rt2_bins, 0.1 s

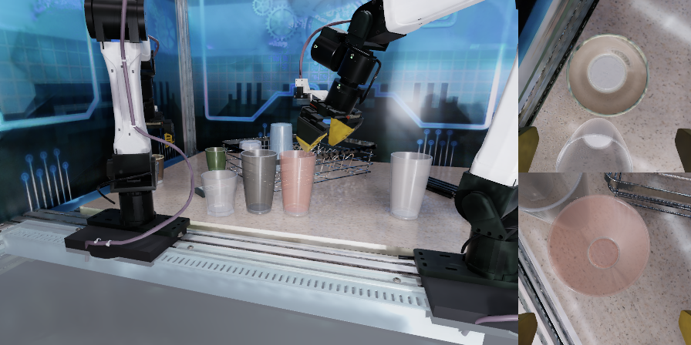R 181 -30 170, 18 37 -91, 89 -45 -1, 92. L 275 463 124, 27 16 -95, 51 -86 0, 91. Camera -508 -101 294, 92 28 -27, 29 -96 0

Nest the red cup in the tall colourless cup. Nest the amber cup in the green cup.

0 128 129 128 128 128 129 0 128 128 128 128 128 128 3
